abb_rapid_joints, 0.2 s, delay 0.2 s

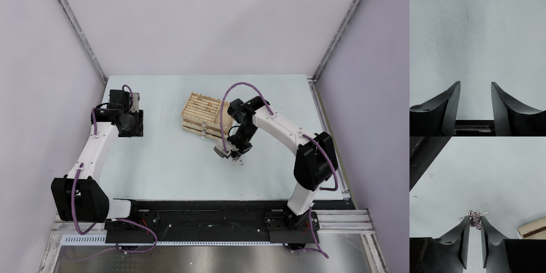R joints 34 100 84 -81 -32 -101, 212 -88 136, -38 38 -84, 72 69 -2, 15. L joints -3 77 67 -51 -2 -2, 300 295 171, 50 0 -86, -1 -100 0, 40. Camera -181 14 952, 51 1 -86, 0 -100 -1
T_ROB_R: MoveAbsJ [33.8,100.1,84.1,-80.7,-32.2,-101.3], vmax, fine, tool0;
T_ROB_R: g_MoveTo 14.6;
T_ROB_L: MoveAbsJ [-2.7,76.6,67.2,-50.7,-1.6,-2.1], vmax, fine, tool0;
T_ROB_L: g_MoveTo 39.9;

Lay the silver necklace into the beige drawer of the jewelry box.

T_ROB_R: MoveAbsJ [33.2,98.7,84.8,-81.6,-32.3,-101.6], vmax, fine, tool0;
T_ROB_R: g_MoveTo 0.0;
T_ROB_L: g_MoveTo 40.0;
